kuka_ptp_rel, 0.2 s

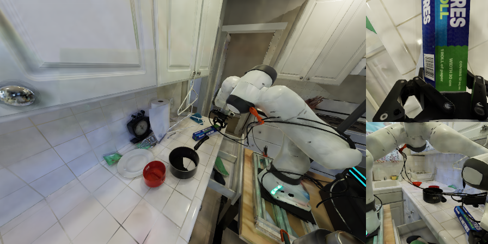R joints 20 55 -69 -121 75 115 26, 410 -356 32, 12 16 -98, 90 -43 4, 72. Camera 321 561 584, 39 -76 -51, -87 -49 7

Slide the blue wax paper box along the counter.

PTP_REL {A1 0.05, A2 -0.07, A3 0.05, A4 -0.02, A5 -0.06, A6 0.17, A7 0.13}
GRIP(31.8)
